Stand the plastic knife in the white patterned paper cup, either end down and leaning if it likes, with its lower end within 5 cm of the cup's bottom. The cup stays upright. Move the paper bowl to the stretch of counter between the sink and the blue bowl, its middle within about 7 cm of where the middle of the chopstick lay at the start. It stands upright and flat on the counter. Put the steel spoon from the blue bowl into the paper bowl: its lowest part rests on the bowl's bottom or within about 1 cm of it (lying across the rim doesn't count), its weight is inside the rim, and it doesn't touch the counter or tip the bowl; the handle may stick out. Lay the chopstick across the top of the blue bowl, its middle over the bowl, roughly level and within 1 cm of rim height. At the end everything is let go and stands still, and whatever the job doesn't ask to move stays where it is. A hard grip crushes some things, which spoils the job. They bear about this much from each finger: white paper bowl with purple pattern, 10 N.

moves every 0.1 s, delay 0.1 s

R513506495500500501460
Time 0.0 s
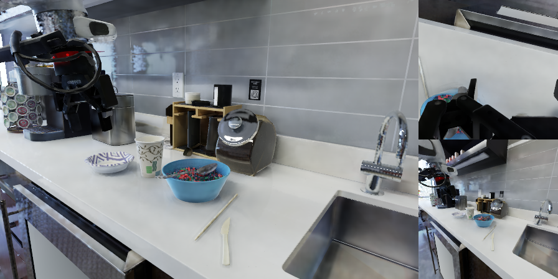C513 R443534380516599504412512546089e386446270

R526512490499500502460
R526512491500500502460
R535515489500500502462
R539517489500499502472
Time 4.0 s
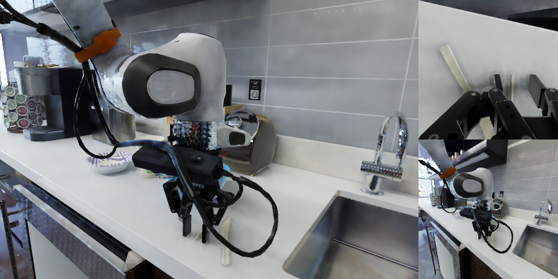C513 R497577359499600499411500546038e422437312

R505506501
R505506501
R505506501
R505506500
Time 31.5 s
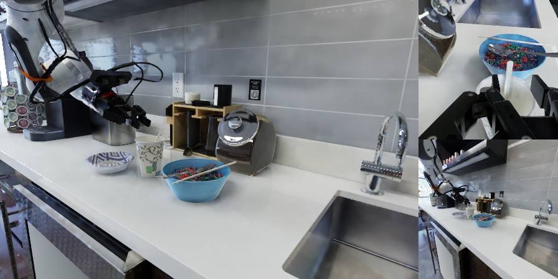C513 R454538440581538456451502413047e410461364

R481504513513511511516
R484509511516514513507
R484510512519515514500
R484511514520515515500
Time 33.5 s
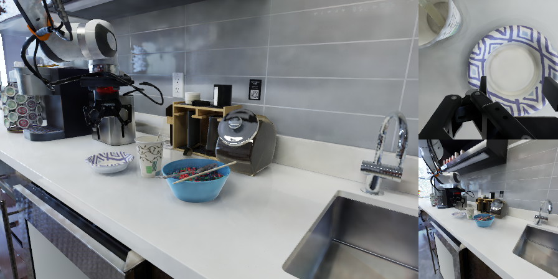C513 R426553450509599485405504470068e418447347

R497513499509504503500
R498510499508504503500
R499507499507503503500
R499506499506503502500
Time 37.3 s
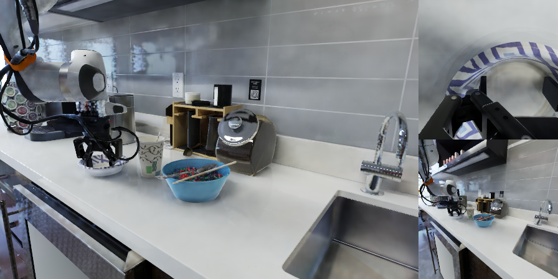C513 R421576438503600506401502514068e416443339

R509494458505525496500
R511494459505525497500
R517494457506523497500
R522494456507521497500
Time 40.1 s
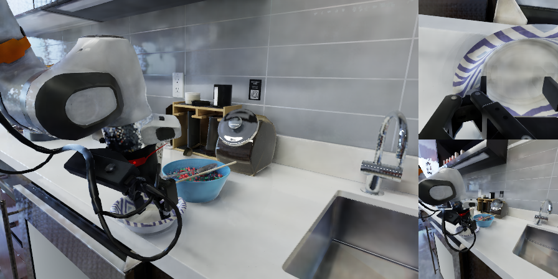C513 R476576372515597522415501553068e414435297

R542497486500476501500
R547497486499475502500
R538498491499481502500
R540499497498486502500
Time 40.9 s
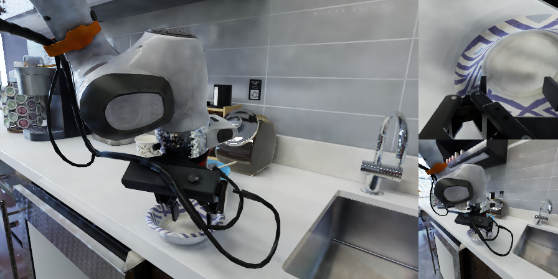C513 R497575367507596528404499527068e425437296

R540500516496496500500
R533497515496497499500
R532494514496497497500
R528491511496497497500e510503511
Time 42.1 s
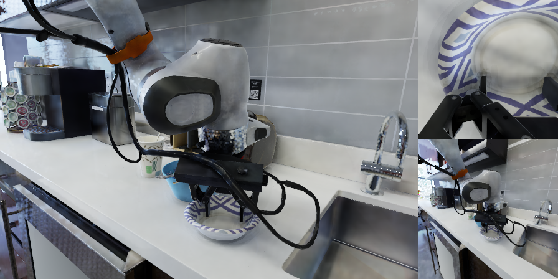C513 R512576376507597525403501524068e436440308

R513494509
R511494507
R510494505
R510493504
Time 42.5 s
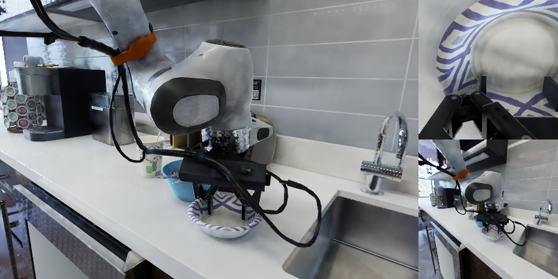C513 R513576377506597525403500524068e438441307

R509494504
R506496502
R503498501
hold
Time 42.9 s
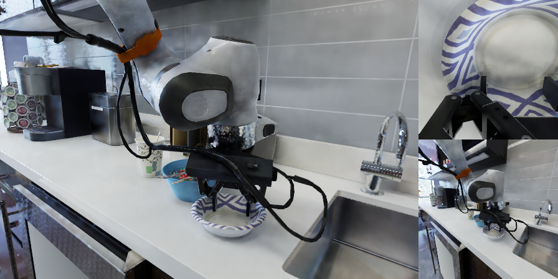C513 R515575378506597525403499524068e439441307

hold
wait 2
R498485500
R497470500
R495460496497501500500
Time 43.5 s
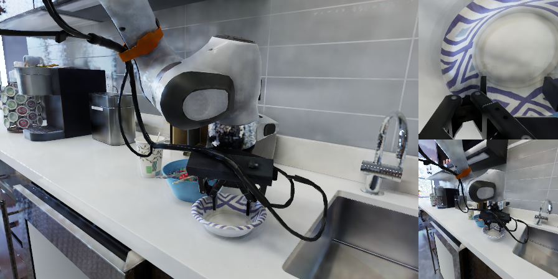C513 R515573379505596527403498524068e437441308

R496458495496501498500
R492451492493501496500
R481454496489507497471e397507581
R473454499487514498471
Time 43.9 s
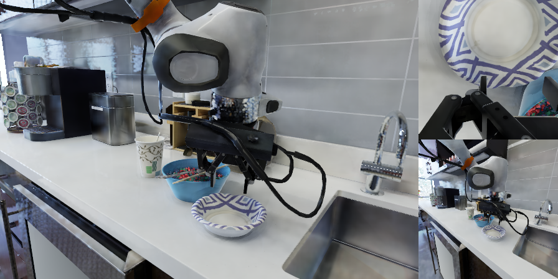C513 R514563381501595530404493526068e424438319

R466462502486519499474
R463472501486524500484
R462479501487526501494
R463483500488527501500
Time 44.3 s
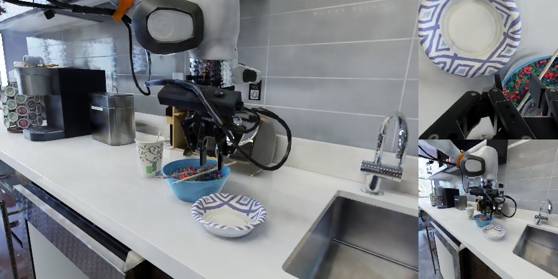C513 R502550384502599517410494542038e398442335

R464485501489527502500
R465486502489527502500
R465495504492522502500
R468503505494516501500
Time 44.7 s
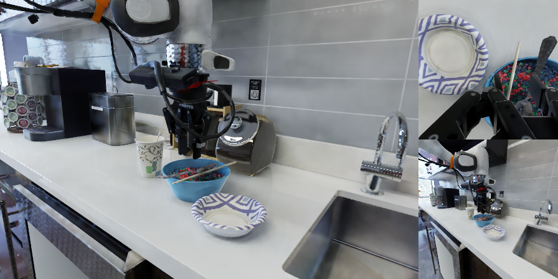C513 R490545387500600505423497564039e382448341

R471510504497512500500
R475514503498509500500
R482515499499507500500
R486516498499505500500
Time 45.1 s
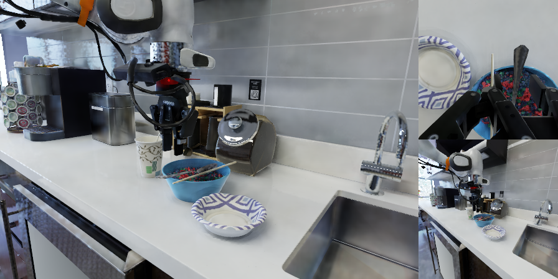C513 R481545389500600501430499571039e375452342

R490516498499504499500
R491516498500503499500
R492516499500503499500
R492515499500503499500
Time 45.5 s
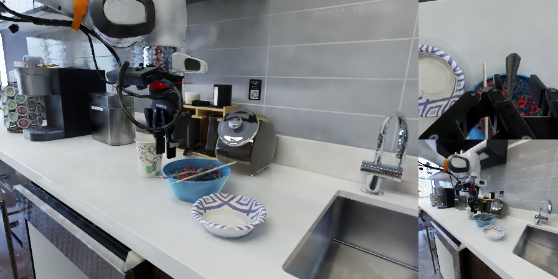C513 R478547390499600500431499572039e372453342

R493515499500503499500
R494515499
R496514499
R499513498500502498500
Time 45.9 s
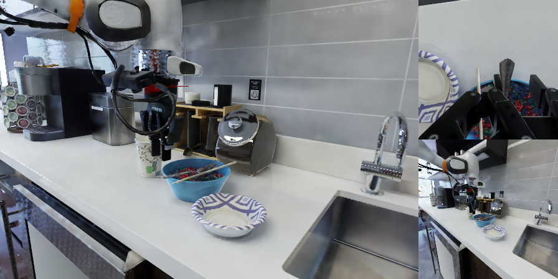C513 R475548390498600500431499572039e371453342

R501511497500502498500
R502510497500503498500
R502510497501503498500
R502510497501503498500
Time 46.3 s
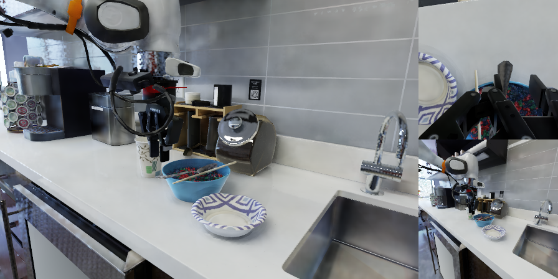C513 R474549391498600500431499573039e370454342

R503509497
R504506498
R504503499
R503501500
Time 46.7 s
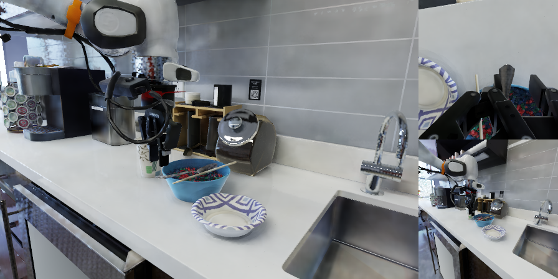C513 R474551390499600500433499574039e369455342

R503500500
R502499501
hold
hold
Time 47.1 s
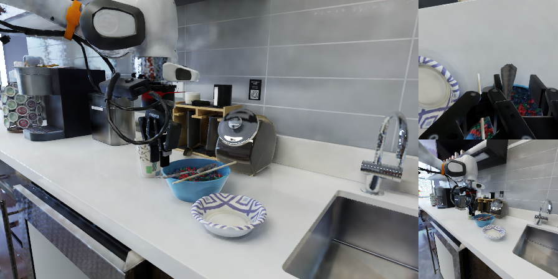C513 R475552390501600500433500574039e368455343

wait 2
R500500502
R500499502
R500507501
R501514501500498501500
R501519500
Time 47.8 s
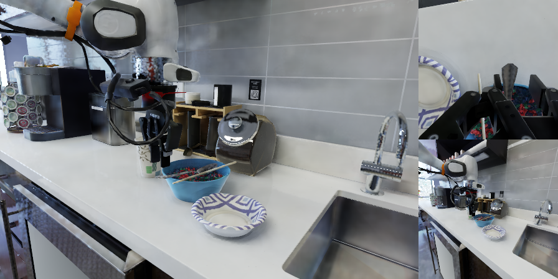C513 R475552390501600500433501574039e369456343

R501521499
R501520498
R500519497
R500516497
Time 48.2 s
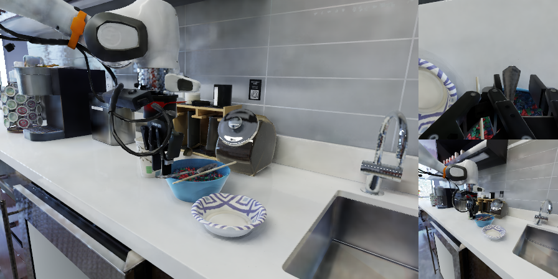C513 R476557390501600499433501574039e370456345

R499514497
R499512497
R499510496
R499508496501498501490
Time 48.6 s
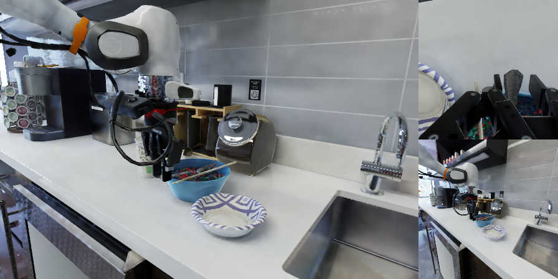C513 R476561390501600499433501574039e372455346

R499506496501498501490
R499505496501498501479
R499505497501498500486
R499505497501498500475
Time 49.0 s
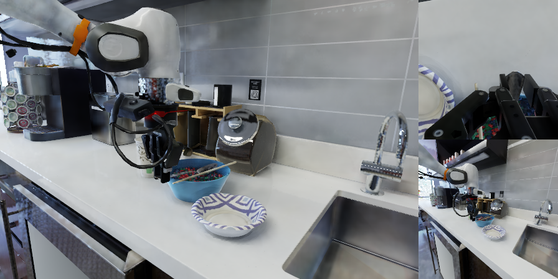C513 R476561390500600499433501574024e372455346

R499504497500499501479
R497500496500499501479
R497496497500500501479
R497489497
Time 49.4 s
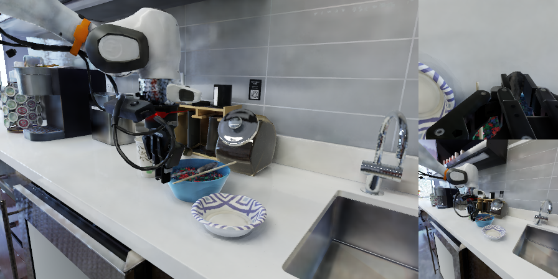C513 R476562390501600500432500573022e373455346

R497482497
R497472497
R496464497
R496460498
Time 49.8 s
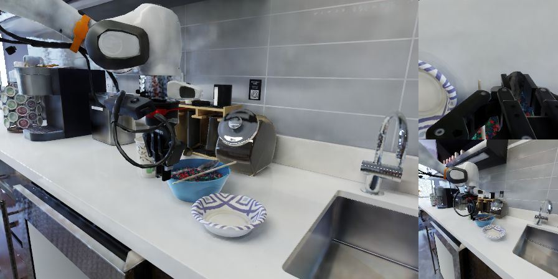C513 R477559390500600501433499574022e372454345

R496459499
R496468500
R495476499497500499490
R495483498497500499490
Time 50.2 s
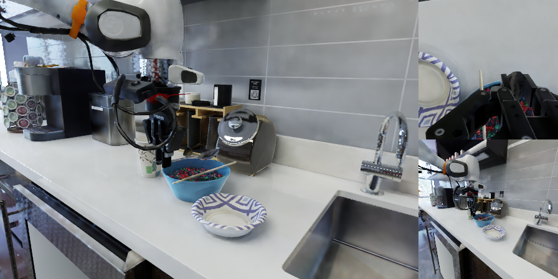C513 R477552390499600503432497573022e371453342

R495486498497500499490
R495486498497500499490
R495486498497500499490
R496488499
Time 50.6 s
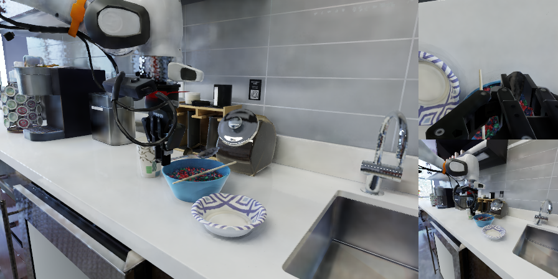C513 R476551390499600502431498573022e371454342

R498491500
R499496500
hold
hold
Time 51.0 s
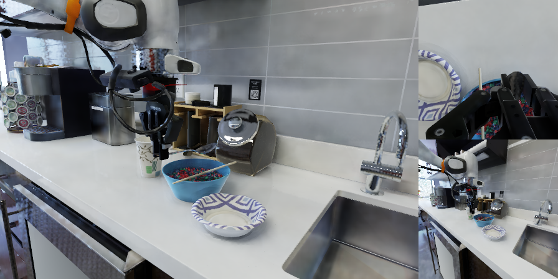C513 R475548390501600500431500573022e368455342

hold
hold
hold
R502501489499505503490
R504502478498509504490
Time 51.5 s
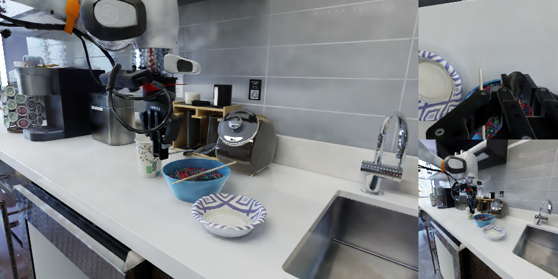C513 R475548389501600500432501573022e368455342

R507502465497514506490
R509502456497518507490
R508502463498515506490
R507503462498516507490
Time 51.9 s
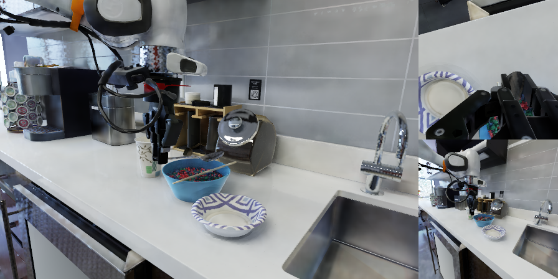C513 R477548380495600497442500582022e370455343

R506504460497518507490
R505504469497514506490
R506513471497516506490
R505521474497518507490
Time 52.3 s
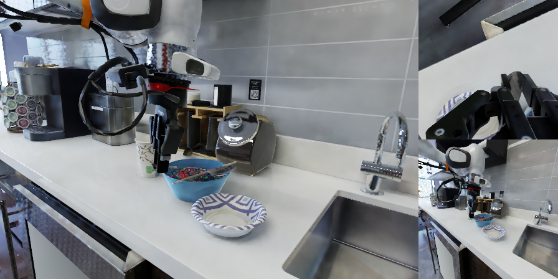C513 R479548369488599495457500590022e373454345

R505531480497516507490
R505536486498513506490
R505531493499509504490
R507528500500505502490
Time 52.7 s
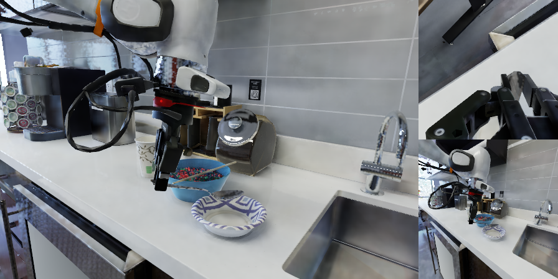C513 R479555362481598493471501596022e379453348

R508525504
R509524506
R508521506
R510518507
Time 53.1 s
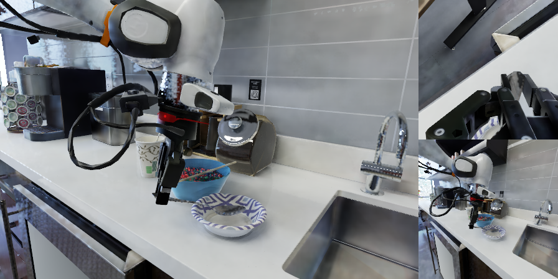C513 R480560361479597492473502596022e384452349

R511515507503501499490
R512513507503501499490
R513510508503501499490
R514509509503501499490
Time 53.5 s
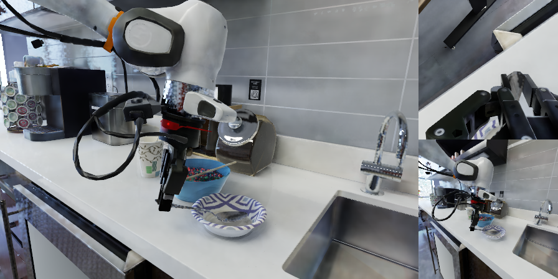C513 R482563361479597492473502596022e386452350

R514508509503501499490
R511507509
R509506508
R507506507
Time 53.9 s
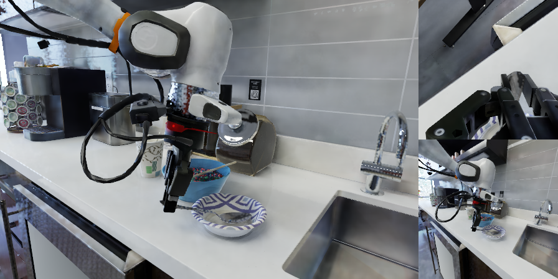C513 R484564362479597493474501597022e389451350

R506506507
R506506506
R506506506
R505505505
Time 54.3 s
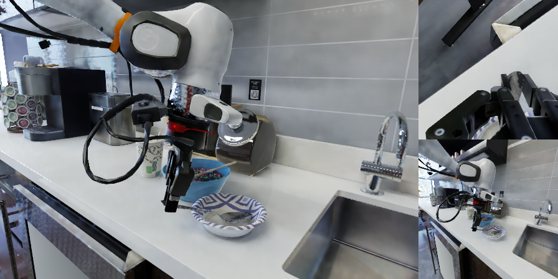C513 R484564362479598493474501596022e389451350

R504503504
R502502502
hold
hold
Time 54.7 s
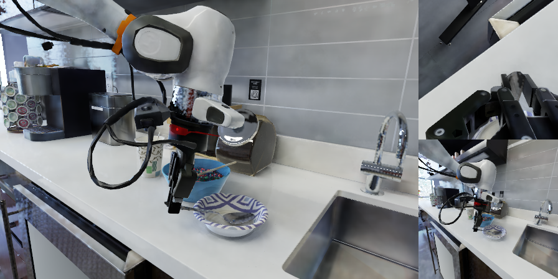C513 R485565363479598495475500597022e391451350

hold
hold
hold
R500500500499500499522
R500500500499500499522
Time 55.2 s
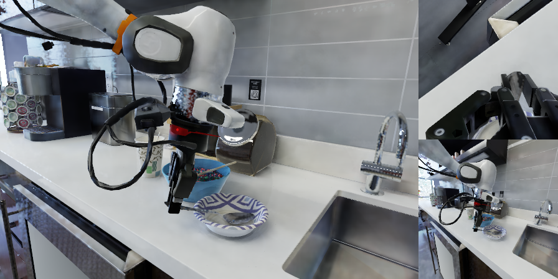C513 R485565364479598495475499597022e391451350

R500500499499500499522
R499500499499500500513
R499500499499500500505
hold
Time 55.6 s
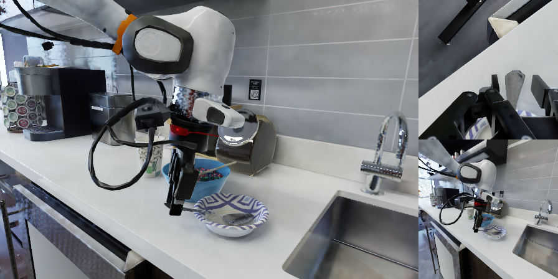C513 R485565364480598495474499597044e391451350

hold
hold
hold
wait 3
R499487499
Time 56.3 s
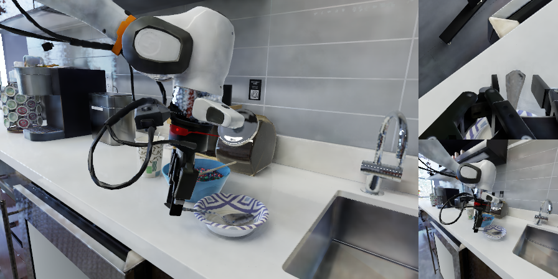C513 R485565364480598494474500597044e390451350

R499474499
R496455499500500500540
R493441498500500500540
R489433497500499500540
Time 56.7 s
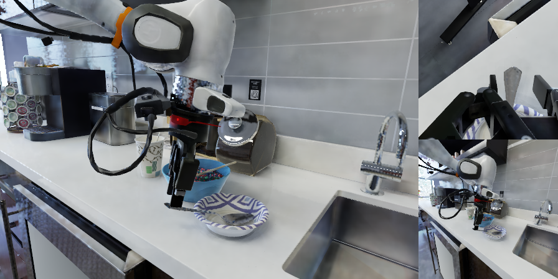C513 R486559364480598495475500597052e388451350

R486430496500499500532
R484431495499499500523
R484433494499500501514
R486443494499500501505
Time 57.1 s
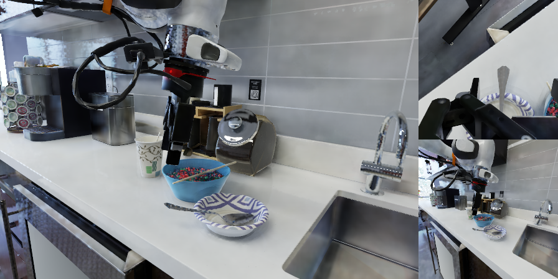C513 R483539363481598495474500597086e380452347

R488453494
R491470495
R493483496
R494491497
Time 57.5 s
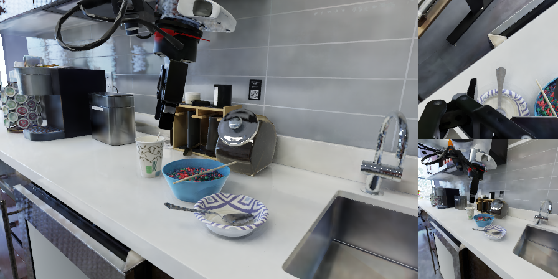C513 R481527363481598495475500597089e376454346

R495495497
R496495498
R498496500
R499498501
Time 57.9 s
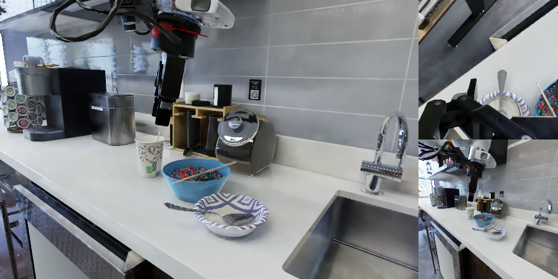C513 R480526362480598494475501597089e375454346

hold
hold
hold
hold
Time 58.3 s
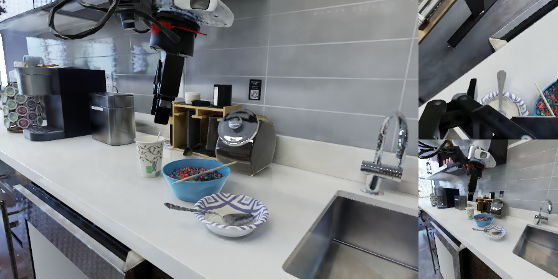C513 R479525362480598494474501597089e375453345

hold
hold
hold
hold
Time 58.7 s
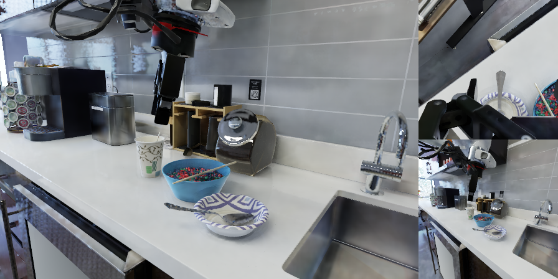C513 R479525362479598495474500597089e376453345

hold
hold
hold
hold
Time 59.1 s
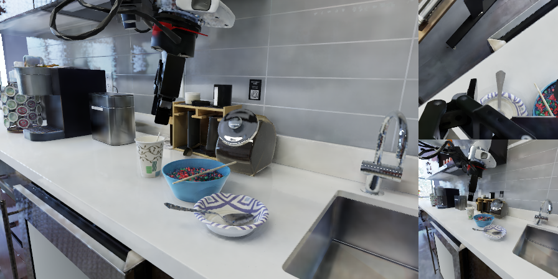C513 R479525362479598495474500597089e376453345

hold
hold
hold
hold
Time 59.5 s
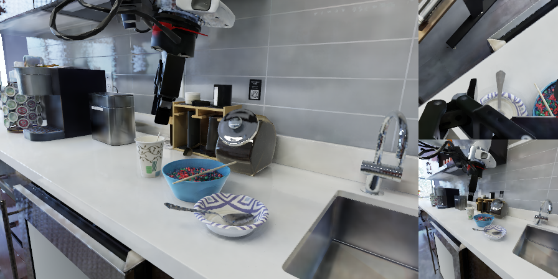C513 R479525362479598495474500597089e376453345

hold
hold
hold
hold
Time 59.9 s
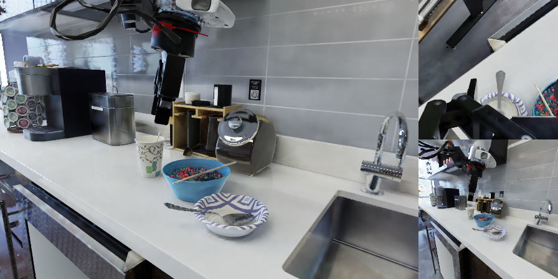C513 R479525362479598495474500597089e376453345

done
